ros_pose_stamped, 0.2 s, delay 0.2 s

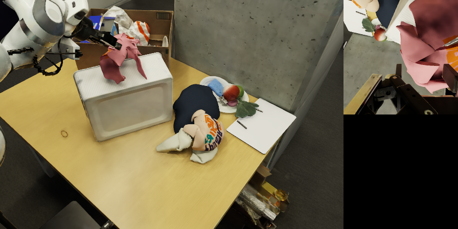R 692 450 437, 68 -15 -72, -5 97 -24, 62. Camera 223 -261 950, 51 47 -72, 68 -73 0
pose: {position: {x: 0.6924, y: 0.4503, z: 0.4372}, orientation: {x: -0.067, y: 0.924, z: -0.105, w: 0.362}}
gripper: {position: 0.0624}

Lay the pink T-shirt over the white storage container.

pose: {position: {x: 0.6317, y: 0.4565, z: 0.4918}, orientation: {x: -0.064, y: 0.923, z: -0.110, w: 0.364}}
gripper: {position: 0.0616}
